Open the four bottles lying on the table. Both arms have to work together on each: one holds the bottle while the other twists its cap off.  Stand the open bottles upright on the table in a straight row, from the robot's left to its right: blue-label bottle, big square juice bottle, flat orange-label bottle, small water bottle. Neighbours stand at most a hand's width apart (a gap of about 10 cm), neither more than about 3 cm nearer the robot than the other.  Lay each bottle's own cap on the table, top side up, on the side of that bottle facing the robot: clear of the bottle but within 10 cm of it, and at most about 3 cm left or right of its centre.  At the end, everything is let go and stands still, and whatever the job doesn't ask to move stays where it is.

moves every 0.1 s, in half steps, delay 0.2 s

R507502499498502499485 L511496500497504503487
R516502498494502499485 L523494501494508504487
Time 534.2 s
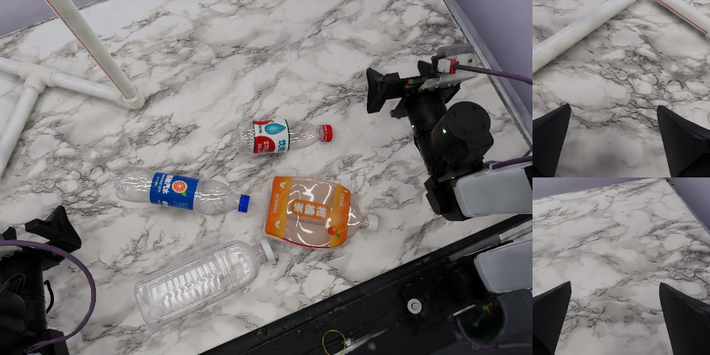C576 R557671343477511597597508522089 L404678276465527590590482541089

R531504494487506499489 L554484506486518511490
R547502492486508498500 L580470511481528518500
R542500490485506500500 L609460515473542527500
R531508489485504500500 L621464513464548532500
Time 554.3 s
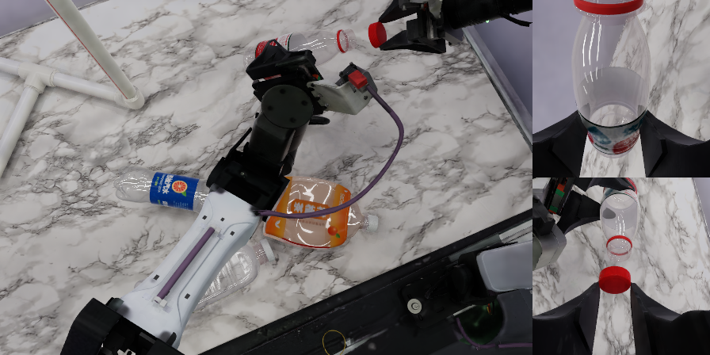C576 R537628330422563508490475596031 L510649334525521595555577469049

hold
hold
hold
hold
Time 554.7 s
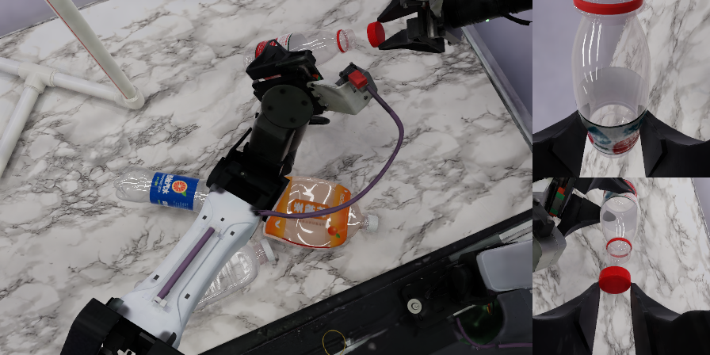C576 R536629330422562507490476596031 L510649334525521595555577469049

hold
R502504501496506498490
R504510500490512498490
R509526495471530496490 L509502504498504495490
R515542491455546493490 L517506505496510489490
R523564486436566492490 L542516514489522471490
R531576483424582489490 L565526522484536456490
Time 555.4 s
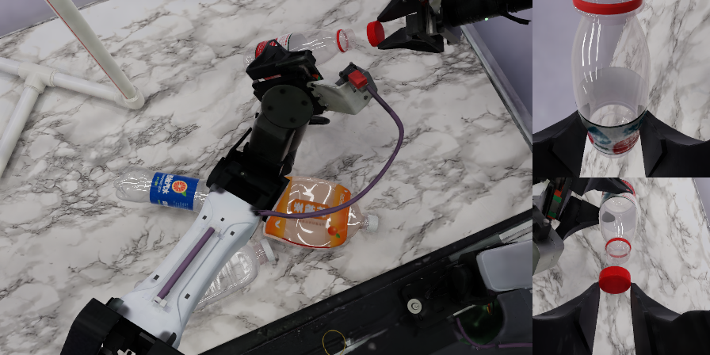C576 R536630330422562508497484599031 L510649334525521595556576468049

R533576484420594489490 L588538534474550439490
R535572485420602489490 L605550544467560429490
R534570486423608491490 L619560538462570422490
R536570487425612492490 L626562526461576420490
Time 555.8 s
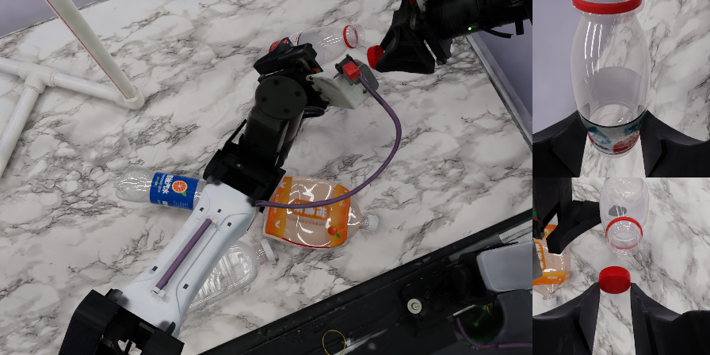C576 R540642328428569510533521592031 L518651338544520588566559454049

R535568489427614492490 L621554509461578420490
R534566491430616491490 L612540498464576421490
R534568491431618492490 L594532489469570432490
R533568490432620490490 L579526484475562443490
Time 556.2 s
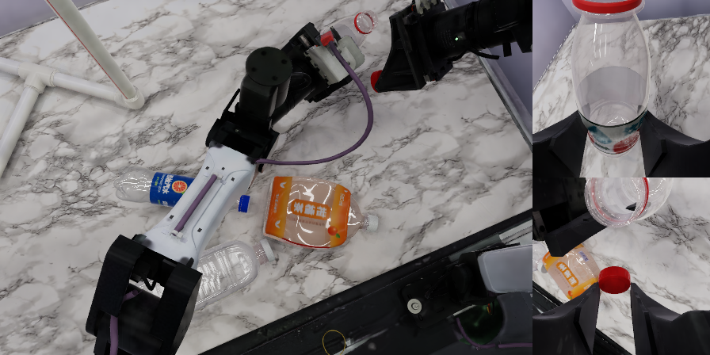C576 R544652324437576515570547553031 L532660344574510567564523426049

R532568492434620491490 L552542481481546463490
R530564496435622489490 L529562482488532477490
R529564499436622487490 L513572486491520490490
R529566499432624486490 L504572495496512494490
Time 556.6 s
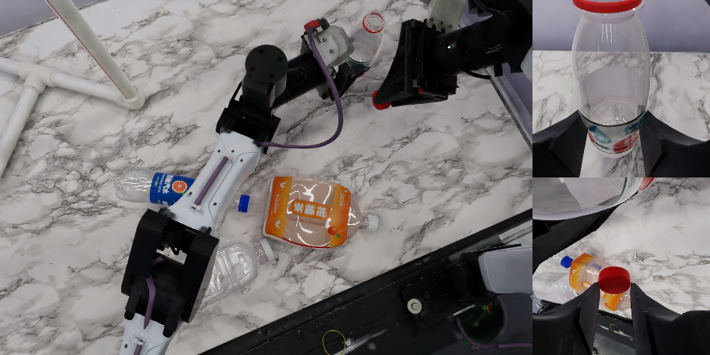C576 R548662321448584517584553493031 L541665343588496548548501412049

R526568500431622483490 L500556500499506497490
R526576500429622482490 L497540503
R526580496431616479490 L496524505
R526580490434610476490 L496518505
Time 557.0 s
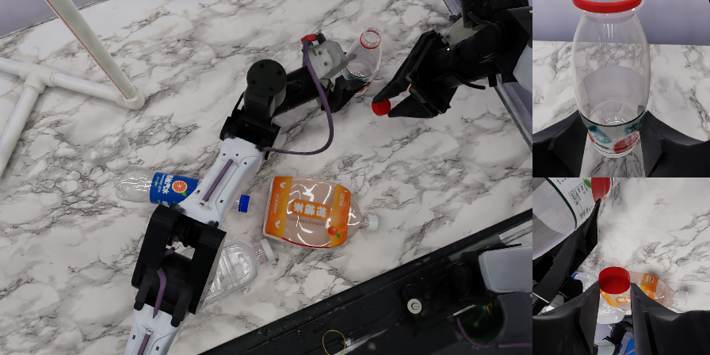C576 R549669322460590514567540437031 L541673342589495545545498411049

R526578485441598475490 L496522505
R526580481447588472490 L496524505
R525588478458564475490 L494526504
R521596476470542478490 L494526504
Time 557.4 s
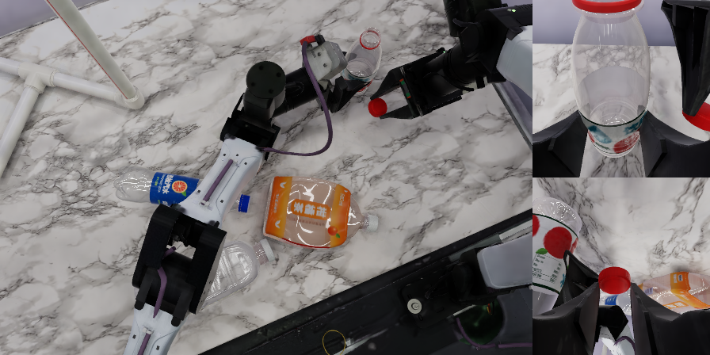C576 R551677323469595505531515406031 L542672342589494545545499411049

R518578477482522481490 L494526504497502503533
R514552482491512485490 L495520502497502503533
R512528488497506486490 L497510501499502502531
R512520488497504488490
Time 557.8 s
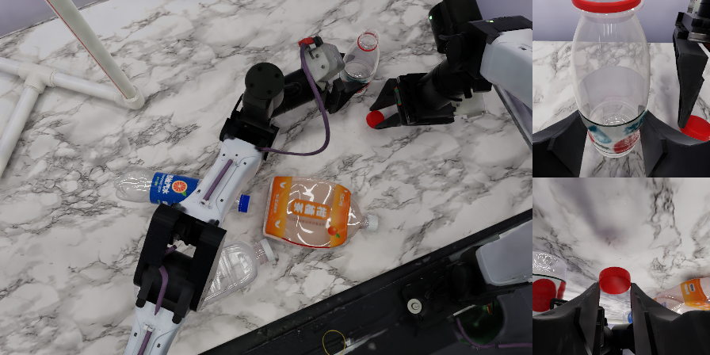C576 R552686321473596498515503401031 L541675342589494544544499410078

R512520481495502487490
R514520478495502487490 L503506499
R511518479494502489490 L503508499
R510524487497502492490 L493504495
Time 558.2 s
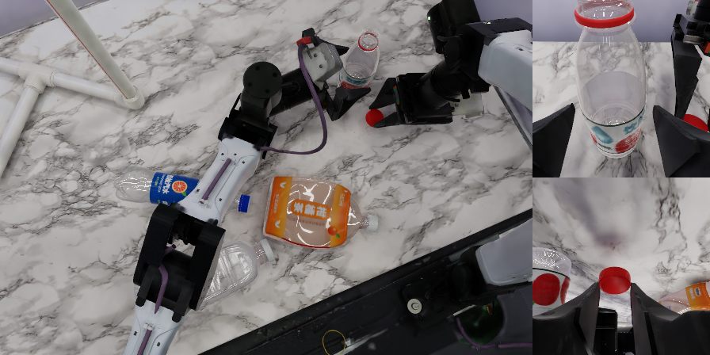C576 R552688322475597499514503401031 L541674343590494544544499410081

R506528496 L486498492
R504530502 L466490483
R501530503 L448476475
R500522504 L424436469
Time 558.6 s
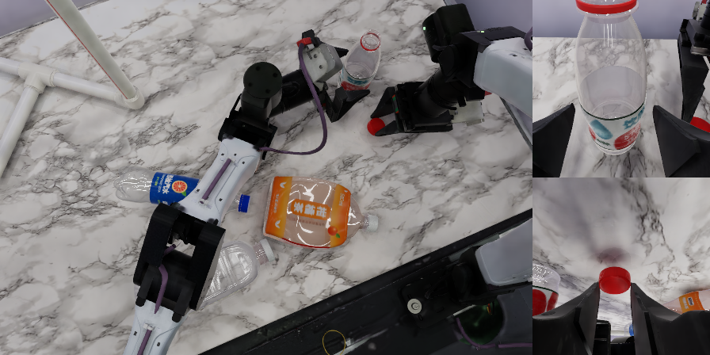C576 R553691319478598498514501401031 L540679341590497543543496410081

R498514504 L411386468515500496500
R498508504 L407360462518502508493
R499506502 L407364453516504524493
R500506500 L417388444508508541495
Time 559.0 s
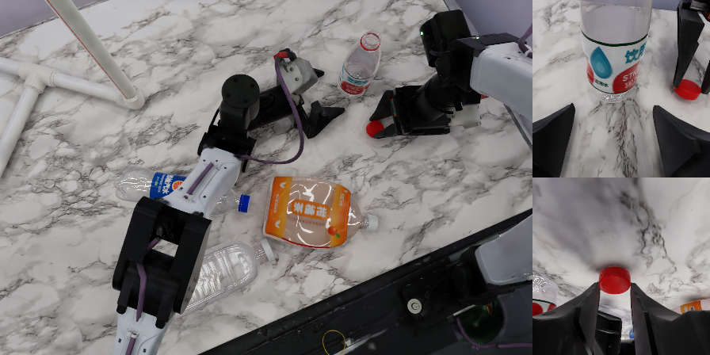C576 R553693320478598499513502401031 L527680336589504545545491411080

R500506500 L423422436499512552500
R499504497498500499519 L421462426491514561500
R499502497498498499519 L414498412482514566500
R501490498498500499518 L401520401478512576500
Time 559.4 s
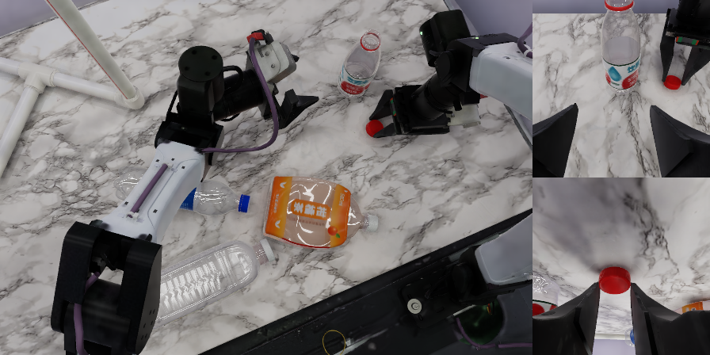C576 R553694320478598499513502401031 L515661332588518544544505410074

R501476498 L392516392483510580500
R500446500 L384502391490510587500
R499418497502498501500 L381490387497512592500
R497396481509496508500 L376488389497518597500
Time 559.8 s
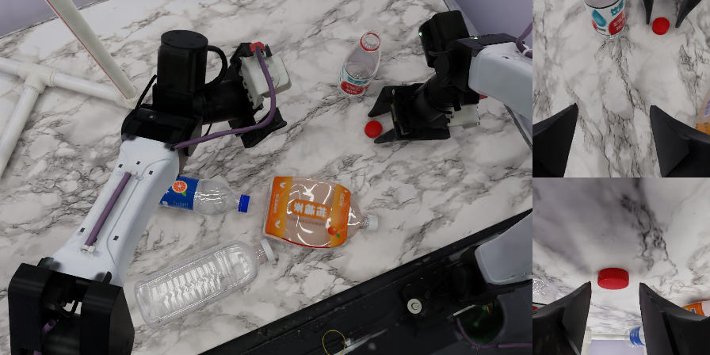C576 R554694319479598497513499401048 L503665320578551536538508408074

R496386459513492515500 L374494389492522599500
R488390438514488519526 L376504389485530600500
R482406427510484522526 L375510387478536602500
R466422442505480519519 L384512386471544597500
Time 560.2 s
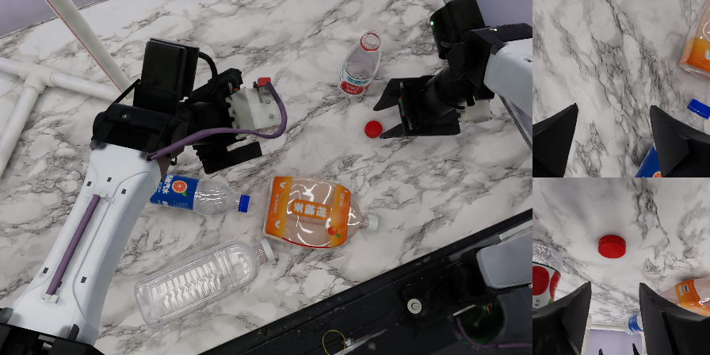C576 R553680317476597504515507401055 L487665308551580531525520405074

R455430463502476516500 L388510391468548593500
R456442476501478513500 L404520406468544578500
R461442490505482513500 L419532421470540565500
R477458497504488511500 L444540443476528544500
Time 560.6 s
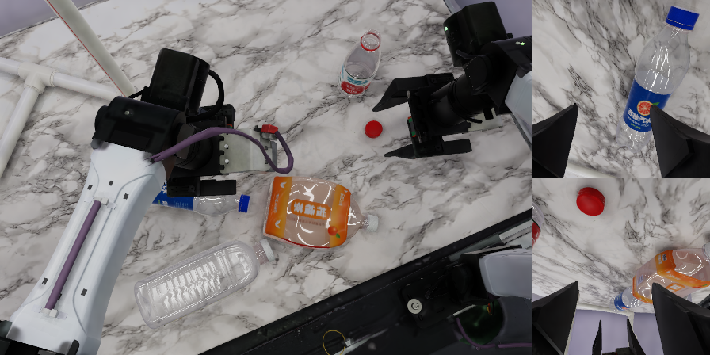C576 R549671310470595502522509403074 L473668296518597514500514401074

R486468496503492508500 L464550456481520529500
R490472498506494507500 L479546463483512519500
R491472500506494507500 L489534469488510512500
R490474502506494507500 L496522479492508508500
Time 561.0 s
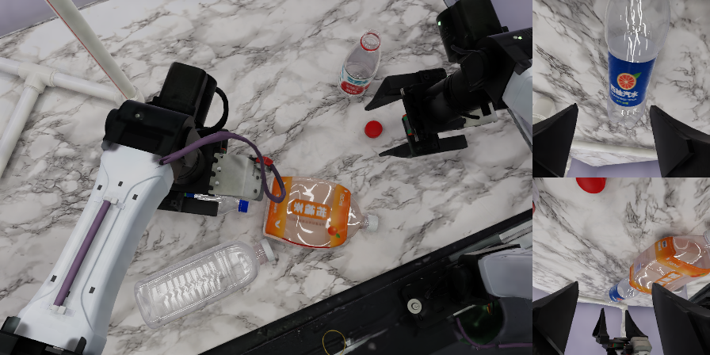C576 R547669310468595502524510403074 L467672291503600507489507401074

R490474502506494507500 L499516478493506506500
R492476503507494505500 L499514478491506505500
R493480501505496504500 L499512478491506505500
R496488500 L501510478491504505500
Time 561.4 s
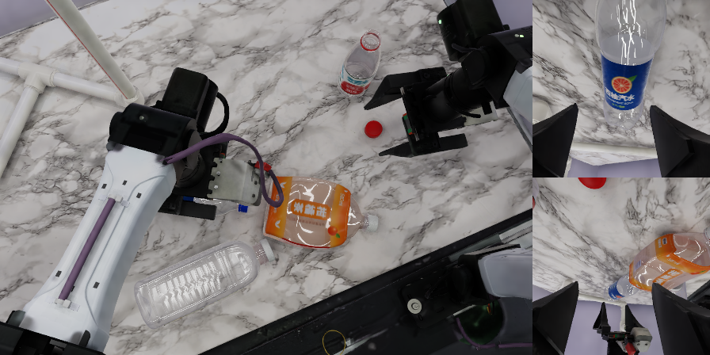C576 R546667310467594502525511404074 L467673291502600506488506401074

R498494499 L499506482494504504500
L498502488
L496500494
L496496498
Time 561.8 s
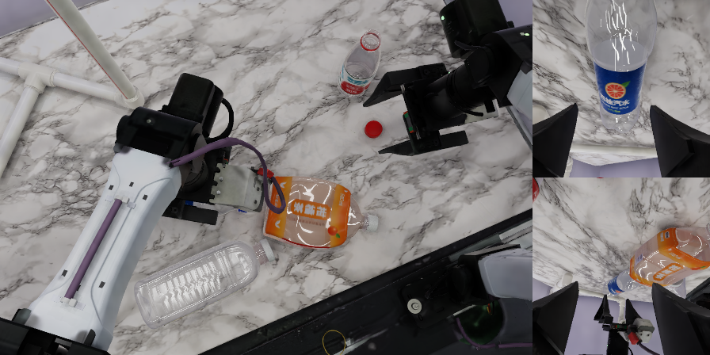C576 R546666310465594503526513404074 L467675289500600504485504401074

L498496499
L498496499
L498496499
L498496499
L498496499
L500496500
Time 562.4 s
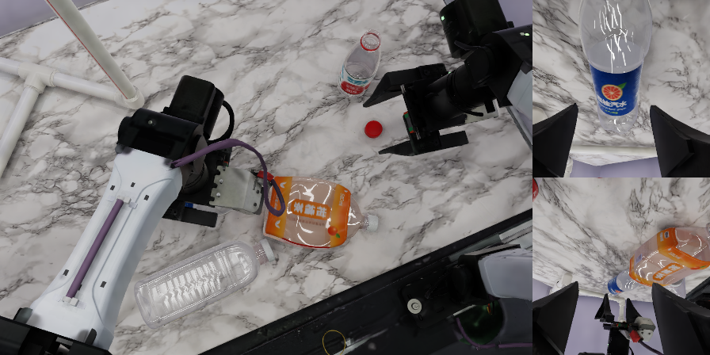C576 R546666310465594503526513404074 L467675289500600503485503401074

L500496500
L500496500
hold
L500496500
hold
L502496501
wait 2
L500506500
L500516500
L501542498500498500500
L502566501
L503572508
L504570515505496498500
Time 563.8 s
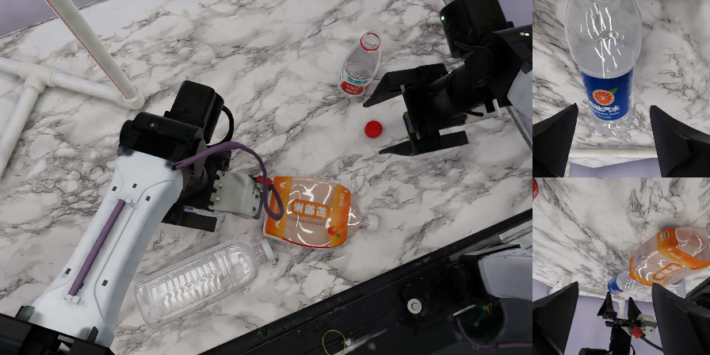C576 R546666310465594503526513404074 L466679286499600500485500401074

L506556522507498499500
L505548519505498498500
L505540513
L503536508
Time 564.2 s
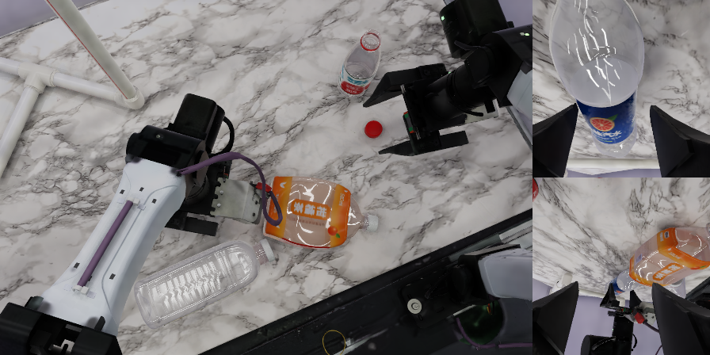C576 R546666310465594503526513404074 L466685287500600503485503401074

L504534506
L502532505
L501532503
L502528501
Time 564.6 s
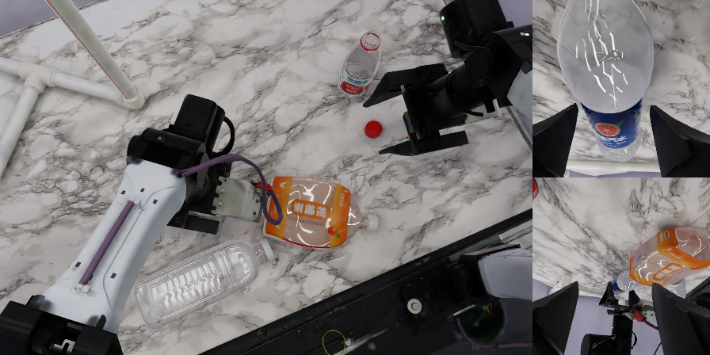C576 R546666310465594503526513404074 L467686288500600504485504401074

L500520500
L500508500
L500500500500498500460
L501498498500498500460
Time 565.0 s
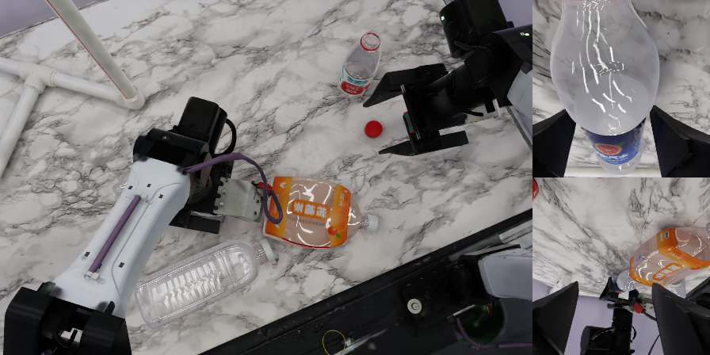C576 R546666310465594503526513404074 L467690288500600503485502401074

L501498498500498500460
L499498497500500500460
L498498499500500500460
L500498500500500500460
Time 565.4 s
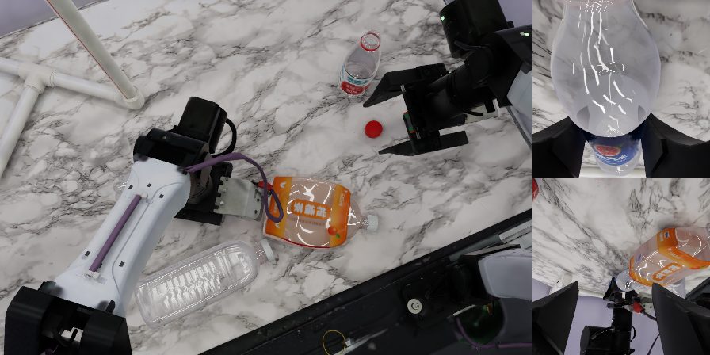C576 R546666310465594503526513404074 L467690288500600503486503401050

L501486498
L501472498
L500444500503498499490
L499416506510496498490
R490494498502498501500 L499406517529486489490
R482488497503496503500 L499404532553478479490
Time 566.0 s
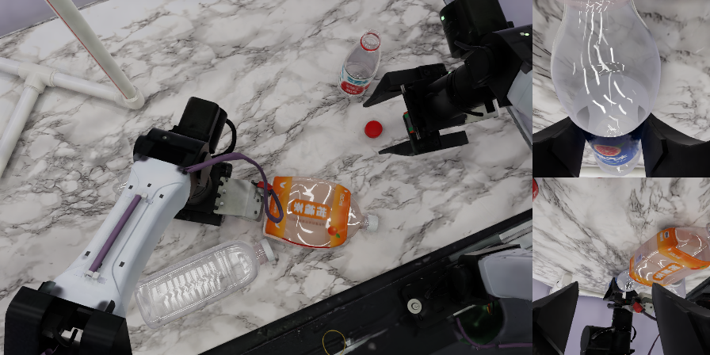C576 R546666310465594503526513404074 L467689287499600501487501401050

R453470493509490510500 L500412541572468470490
R430452491513486516500 L499428552584462462490
R396428490517482525500 L504436571591458457490
R371406490521480533500 L509434585598458451490
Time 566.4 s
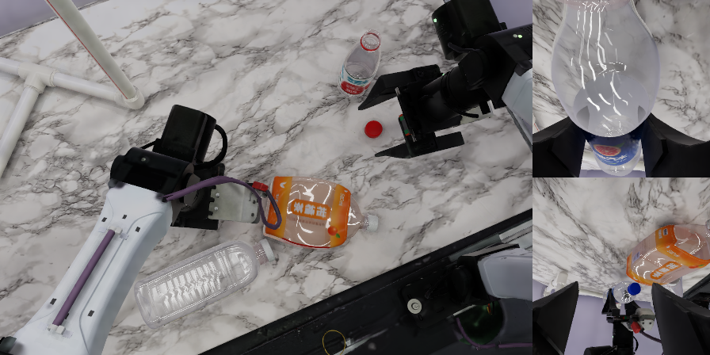C576 R541665308465594501532513406074 L465679285505597522498522403050

R357396493523478538500 L514418593602458446490
R352392495524478541500 L516400599607460444490
R355390494521478542500 L513384601609460440490
R355392494521478542500 L511374601610462437490
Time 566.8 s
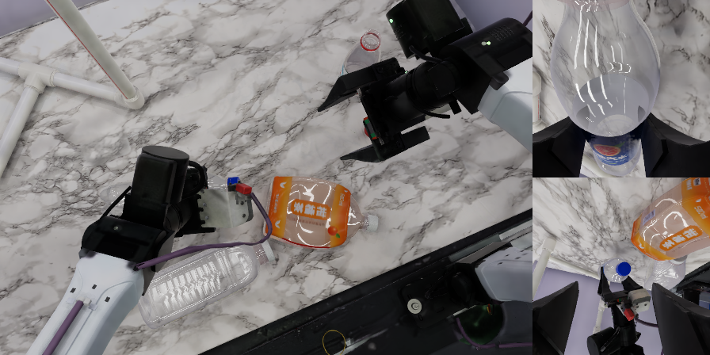C576 R522653304453588503543526413074 L464679288513582556523552418050

R367400495518480538500 L504370596606464437490
R376406494517482536500 L500364590604468436490
R392426499512486532500 L500360581595472443490
R402442501512488527500 L498366571586478448490
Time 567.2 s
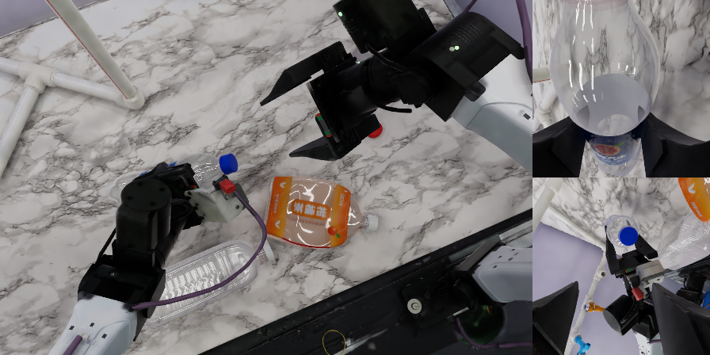C576 R502640302440580504548541422074 L465674295519553583550568446050

R414480506508494521500 L497388557568482460490
R424506510505498518500 L492406543555486469490
R439512515504500515500 L491420531542490479490
R452512516505502513500 L490430524532492486490
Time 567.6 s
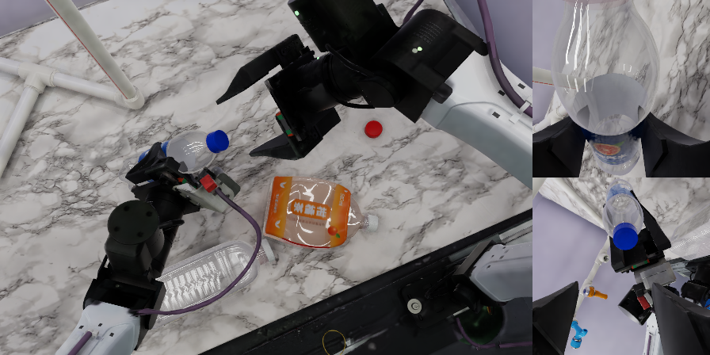C576 R490637300434575503550546426074 L466665301519526595566568468050

R470508513505502509500 L489442519526494490490
R480504511503502508500 L491452516521494492490
R485500509504502506500 L492456514518494495490
R488500508504502506500 L490460513518494495490
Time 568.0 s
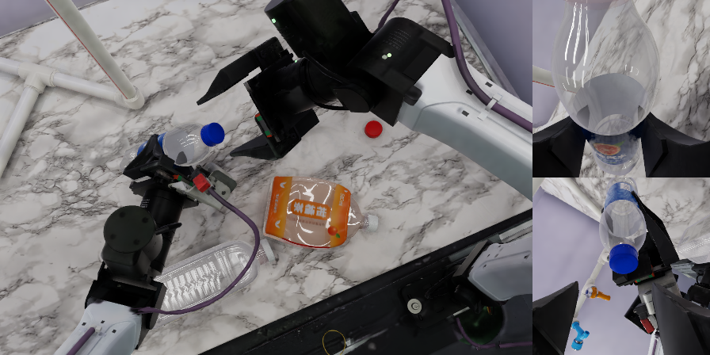C576 R486639301432573503548548427074 L466662302518518597569567474050

R490502509504502506500 L491464511515496496490
R491502507504502506500 L493468510512496497490
R491502505 L497478507510498498490
R494498504 L500486504
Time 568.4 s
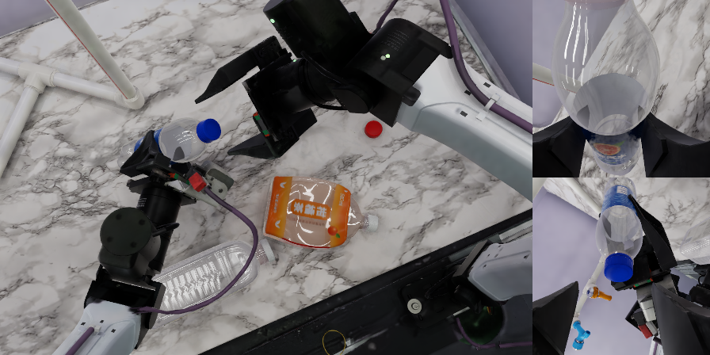C576 R485639302431573504547549427074 L464659303517513598571567479050

R495494502 L503490503
R499496502 L503498503
hold
hold
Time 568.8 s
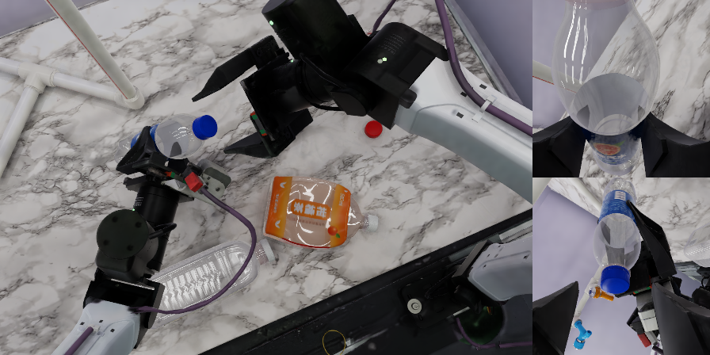C576 R484639302430571505546551427074 L464657304516510598571567481050

hold
hold
hold
hold
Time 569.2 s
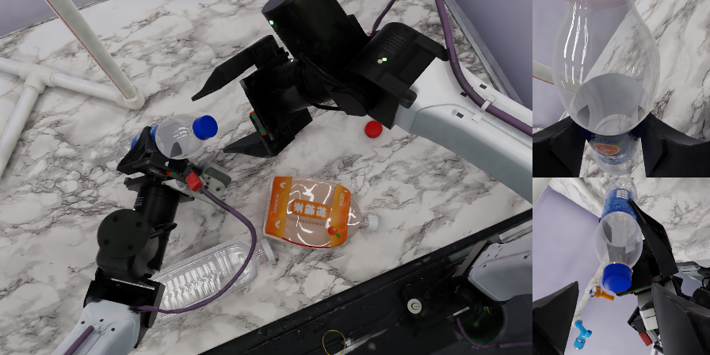C576 R484639303430571505546551427074 L464657304516511598571567481050

hold
R499504497499498497481
R495508496497498497481
R493510495497498497485
R491514496497498497500
R493512497
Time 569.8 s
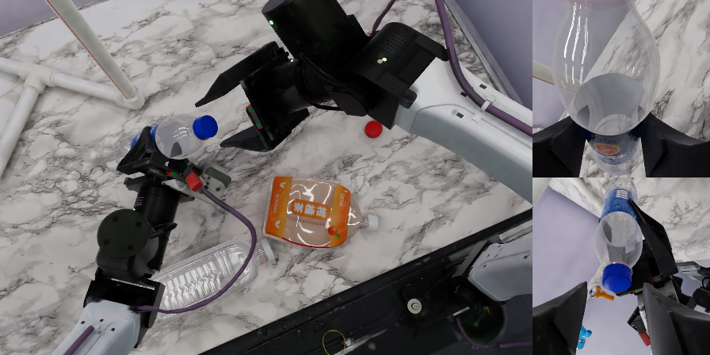C576 R484639302430571505546551427056 L464657304516511598571567481050

R494508499
R496506500
R496504500
R496504500
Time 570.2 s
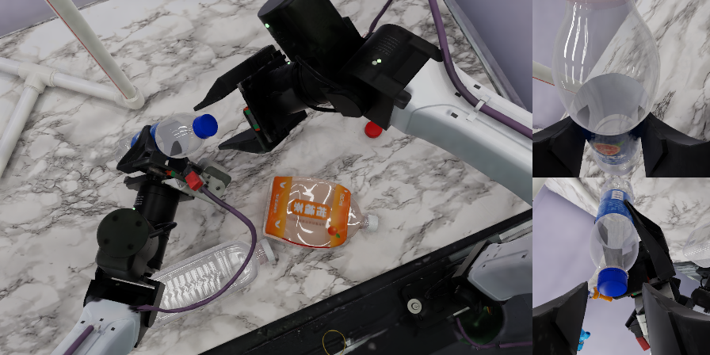C576 R483640302431572504547550427055 L464657304516510598571567481050

R497504501
R497504501499498497460
R497500501498500499460
R499496502500500500460
R501494498500498500472
R501494498500498500472 L500496500
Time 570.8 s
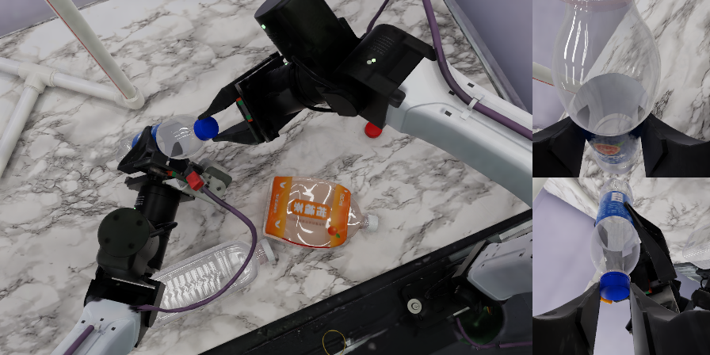C576 R483641302431573504547549427029 L464658304517511598571567480050

R501494498500498500472 L498496499
R500494500520478500490 L498496499
R497492501539458500490
R497490503571426498490
